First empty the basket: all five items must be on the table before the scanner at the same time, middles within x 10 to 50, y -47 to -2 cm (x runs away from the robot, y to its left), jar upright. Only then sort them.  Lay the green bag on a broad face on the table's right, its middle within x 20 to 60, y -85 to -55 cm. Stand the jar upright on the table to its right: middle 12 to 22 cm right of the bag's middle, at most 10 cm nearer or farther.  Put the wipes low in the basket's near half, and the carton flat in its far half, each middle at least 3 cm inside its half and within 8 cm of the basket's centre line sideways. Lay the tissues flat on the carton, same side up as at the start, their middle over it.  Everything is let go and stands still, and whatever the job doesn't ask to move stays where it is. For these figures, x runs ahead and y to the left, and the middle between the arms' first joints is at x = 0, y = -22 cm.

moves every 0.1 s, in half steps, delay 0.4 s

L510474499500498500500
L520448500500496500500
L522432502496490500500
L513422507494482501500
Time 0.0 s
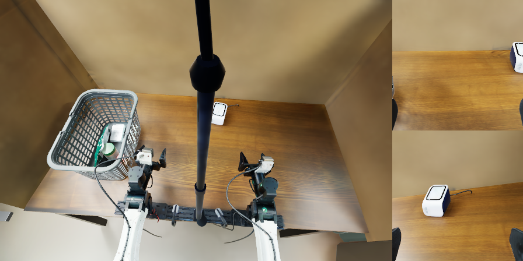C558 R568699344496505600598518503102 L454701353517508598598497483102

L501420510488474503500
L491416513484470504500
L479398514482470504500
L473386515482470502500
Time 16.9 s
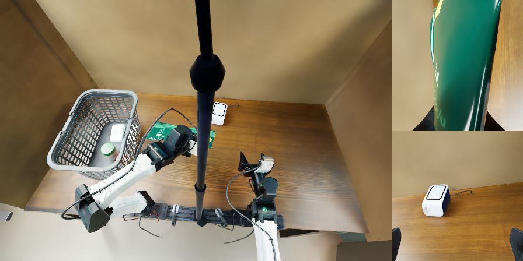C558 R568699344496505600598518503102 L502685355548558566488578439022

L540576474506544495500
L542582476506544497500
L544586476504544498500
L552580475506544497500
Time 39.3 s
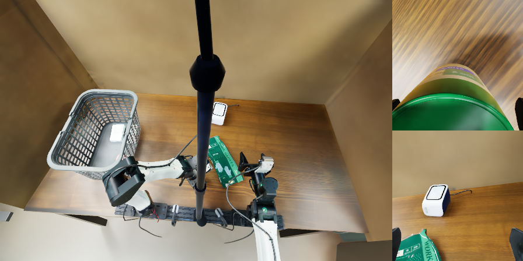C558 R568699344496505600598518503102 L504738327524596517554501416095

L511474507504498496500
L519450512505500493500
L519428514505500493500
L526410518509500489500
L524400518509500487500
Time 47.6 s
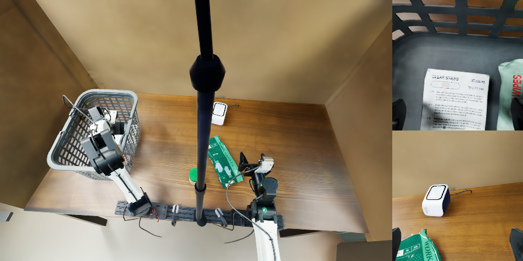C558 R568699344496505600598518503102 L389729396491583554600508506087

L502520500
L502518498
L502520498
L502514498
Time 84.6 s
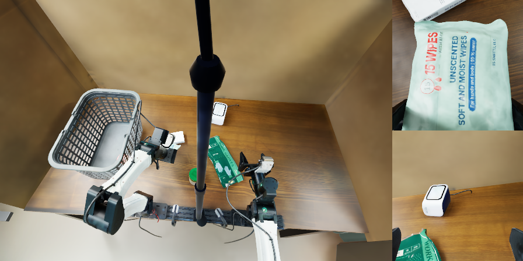C558 R568699344496505600598518503102 L469720351517590540595497467077

L494522523514492503500
L495512527516492502500
L497506536518492500500
L495508535516492502500
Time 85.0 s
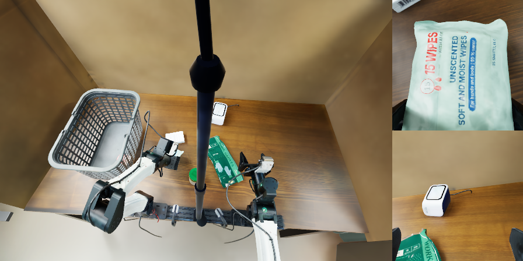C558 R568699344496505600598518503102 L472733349518589542594497466077

L493504533514492503500
L493496535516492502500
L495490537518492500500
L495488537518492500500
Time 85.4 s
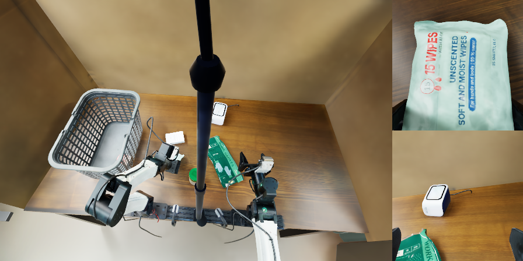C558 R568699344496505600598518503102 L472741348517589541594497466077

L493490533514492503500
L493494529512492503500
L491496527512492503500
L490496525511492505500
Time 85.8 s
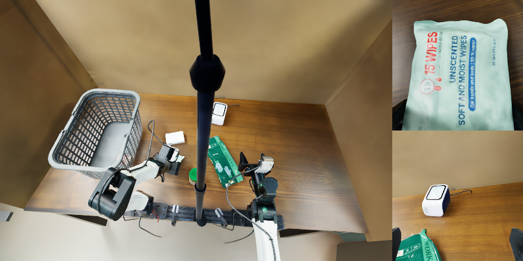C558 R568699344496505600598518503102 L472745348518589542594497466077

L490496519509492505500
L490496517506492503516
L487496515506492503516
L487496515504492504509
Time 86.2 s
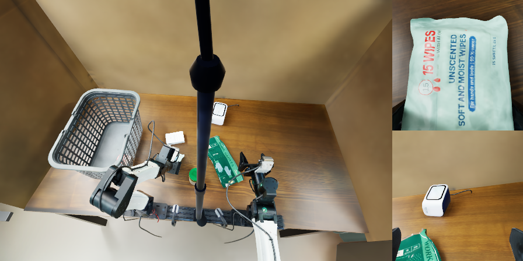C558 R568699344496505600598518503102 L472745350518587545594498466076

L487496513504492504500
L487496513504492504500
L487496513504492504500
L485496513504492504500
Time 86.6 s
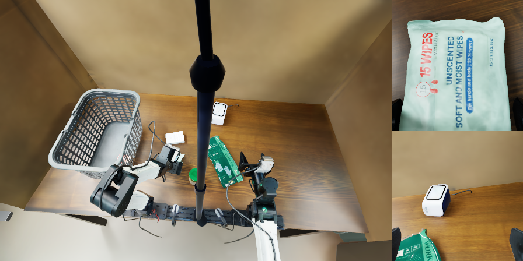C558 R568699344496505600598518503102 L473745350518587546594499466091

L485496513504492504500
L485496513504492504500
L487496513504492504500
L487496513504492504500
L485496513504492504500
L485496513504492504500
L487496513504492504500
L487496513504492504500
L485496513504492504500
L485496513504492504500
L487496513504492504500
L487496513504492504500
L492470525508492503500
L497444536512492501500
L498422540514492501500
L501402548520492496500
L508378560526492494500
L510366563529492491500
L504358562527490491500
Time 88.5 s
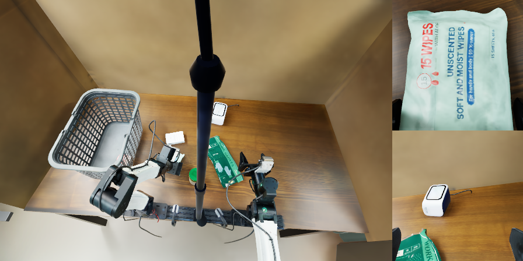C558 R568699344496505600598518503102 L472745348516589542594499466091

L497352557526488494500
L489342555525482492500
L479334554525476492500
L483368552527478491500
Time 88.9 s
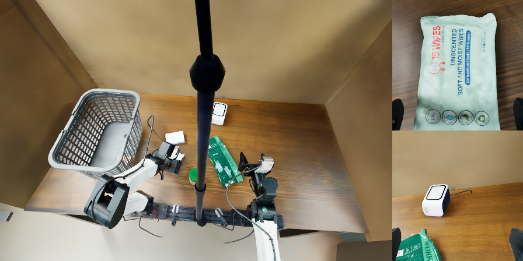C558 R568699344496505600598518503102 L471736347515591540594499466091

L473362551525474492500
L457354538519466492500
L466366545523472492500
L462358546525466492500
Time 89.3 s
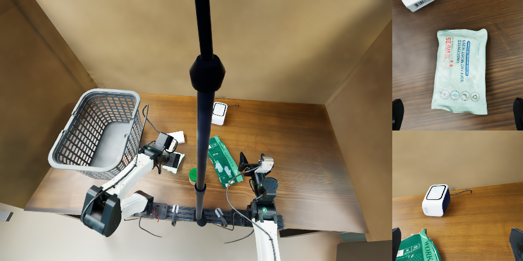C558 R568699344496505600598518503102 L470720348514591540595499470091

L445348531517460492500
L455366538522466494500
L449364539521462492500
L434360526512456495500
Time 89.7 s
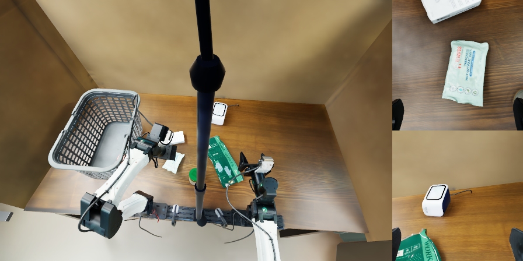C558 R568699344496505600598518503102 L466706349511591540598497480091

L415342532515448493500
L435378534522460494500
L428388525520460494500
L419410516514462495496
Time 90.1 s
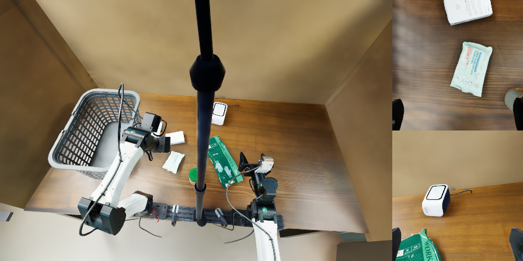C558 R568699344496505600598518503102 L459691350506592538600495497091

L406414523516458495500
L405428517516462496500
L403446517514466497500
L401458513512470499500
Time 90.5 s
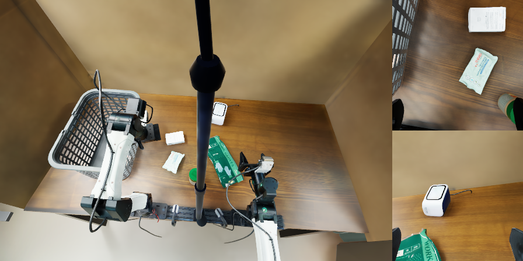C558 R568699344496505600598518503102 L449676352501593536598491518091

L403466511510472499500
L404474509508472499500
L404482507506472499500
L406488505504474500500
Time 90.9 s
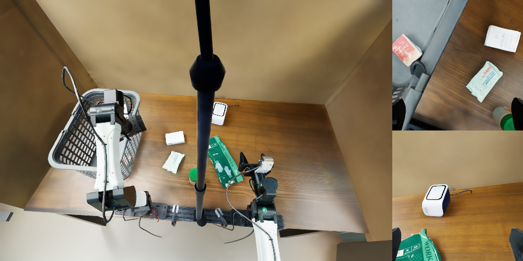C558 R568699344496505600598518503102 L434671354499594534590487541088

L412500504500472500500
L416508502498472500500
L426522499492470499500
L431534496488468497500
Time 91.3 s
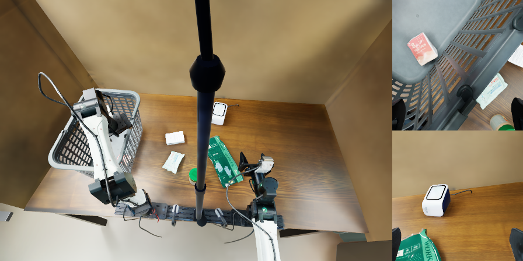C558 R568699344496505600598518503102 L420674355500596528581484556088

L443544495482464496500
L451556491475462494500
L459562490474462496500
L463566487474462498500
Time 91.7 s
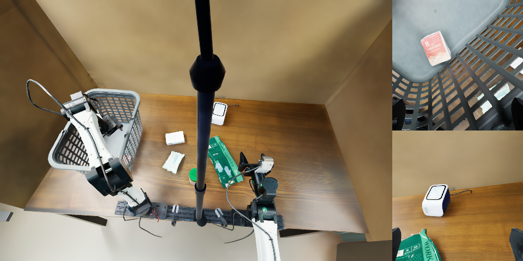C558 R568699344496505600598518503102 L410682355504598519571484568088

L469566489478468502500
L471566491482472506500
L475558492485476507500
L475538494491482511500
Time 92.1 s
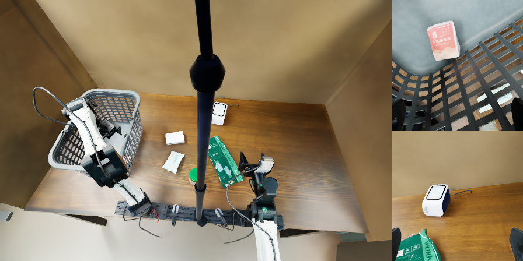C558 R568699344496505600598518503102 L408694355513599504559489580088

L476530498497486514500
L476524502502490516500
L476520500502494516500
L476512502504496516500
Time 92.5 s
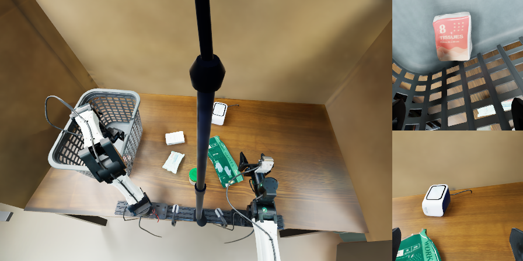C558 R568699344496505600598518503102 L408708353519598492549497587088

L476508504504498516500
L476504506504498516500
L475502508506498518500
L475502508506498518500
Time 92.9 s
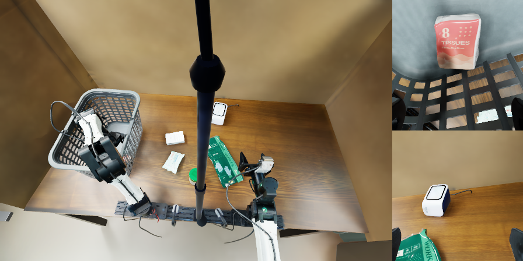C558 R568699344496505600598518503102 L409715352520598490545499589088

L474500506505498516500
L475496508505498516500
L473492509506498518500
L471488511506498518500
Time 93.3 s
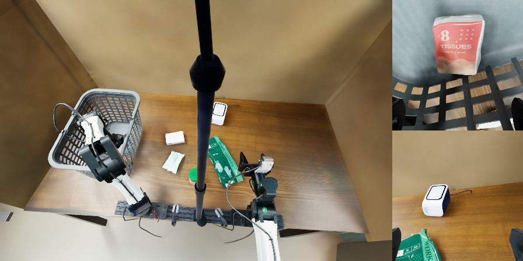C558 R568699344496505600598518503102 L410718352520597490545500589088

L471486511506498518500
L471484511506498518500
L469484511505498516500
L469484511507500515500
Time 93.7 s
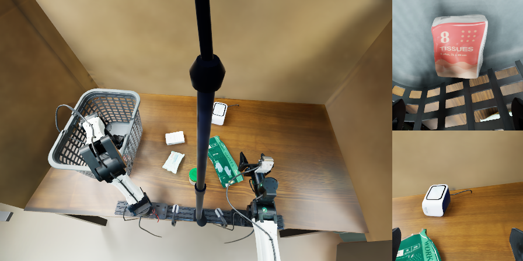C558 R568699344496505600598518503102 L410720351520597489545500589088

L473484511507500513500
L479482508507498511500
L483482508507498509500
L489482509507500507500
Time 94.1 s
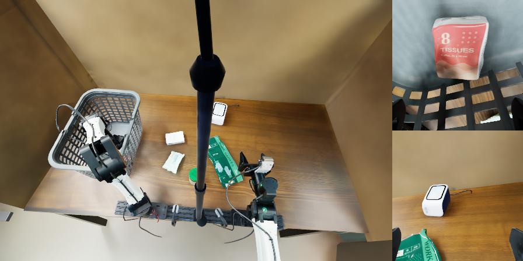C558 R568699344496505600598518503102 L410720352519598489545501589088

L493484509506500503500
L496492504
hold
hold
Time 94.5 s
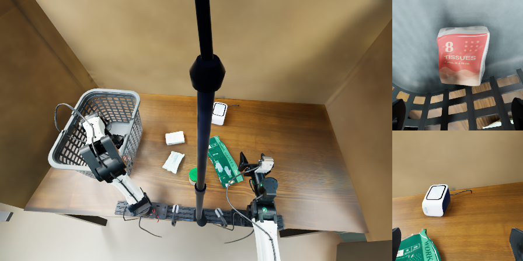C558 R568699344496505600598518503102 L408720352514598490545503589088

hold
L506520497501500492500
L512540495501502486500
L519564488500504480500
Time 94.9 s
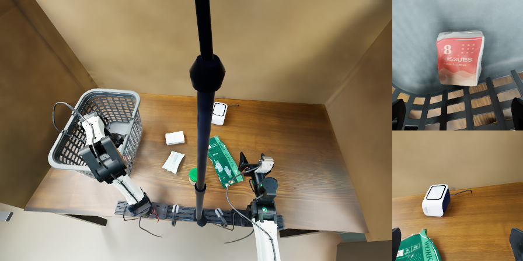C558 R568699344496505600598518503102 L407718353513599492545502589088

L528580479496508474500
L530578477493508473500
L528574479492506477500
L525566484490504481500
L523560484491504485500
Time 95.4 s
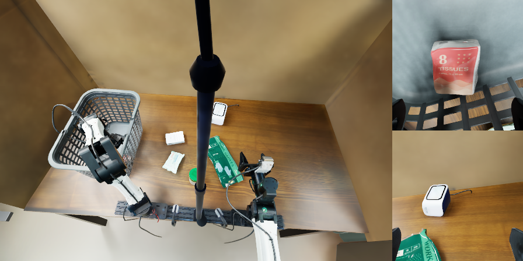C558 R568699344496505600598518503102 L406722354514599496545497589088

L520556482491504487500
L522552480491502487500
L522550480489502487500
L522548480489502487500
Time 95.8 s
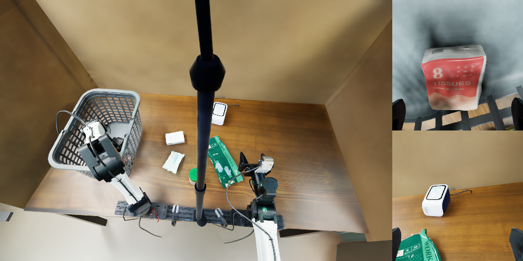C558 R568699344496505600598518503102 L407729354519598497546494588088

L520548480489502487500
L522544480489502489495
L522542480489502489495
L522536480489502489494
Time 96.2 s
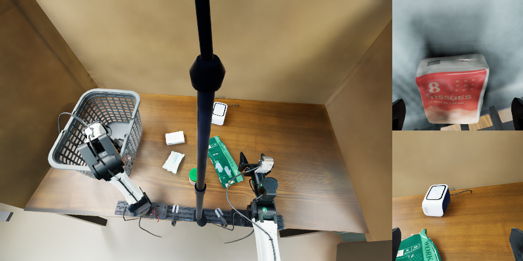C558 R568699344496505600598518503102 L407733354519598497547493588088

L522534480489502487494
L522532480489502489494
L522532480489502489494
L522532480489502489494
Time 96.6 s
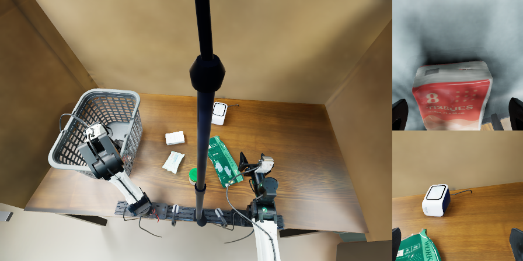C558 R568699344496505600598518503102 L407735355520598497547493588083

L519526484493502491494
L511514491497502494494
L506504497500502496494
L502502500500502498494
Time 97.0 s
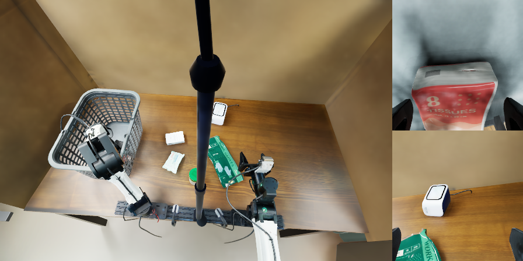C558 R568699344496505600598518503102 L408736353521598495547494588074

L500502500500500500494
L500500500500500500494
L500498500500500500494
L500498500500500500494
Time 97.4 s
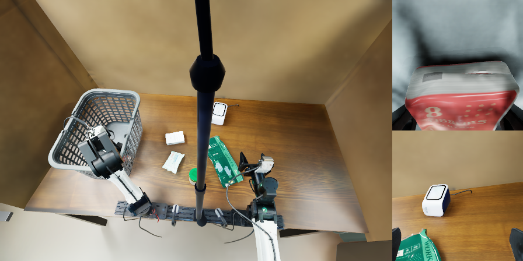C558 R568699344496505600598518503102 L410739352524597493547495588066

L500500500500500500494
L498500500500500500494
L500500500500500500494
L498500500500500500494
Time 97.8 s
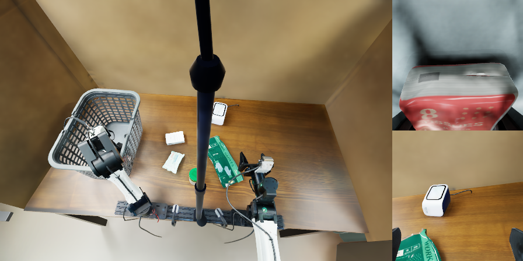C558 R568699344496505600598518503102 L410739352525597493547495588057

L498500500500500500494
L500500500500500500495
L491478509502500504495
L484458518507500505507
